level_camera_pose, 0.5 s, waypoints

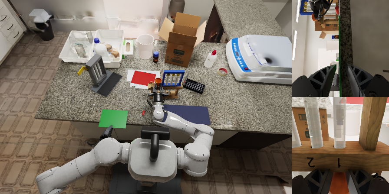R 103 924 708, 2 -14 99, -100 -1 2, 17. L -236 1078 423, 40 1 92, -1 100 0, 29. Camera 1079, 1 84 54, 100 -1 0
R526731427502486599400499502017 L441770356540501592499600500029

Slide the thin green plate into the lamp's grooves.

R526732427502486599400499502000 L441769356540500592500600500000
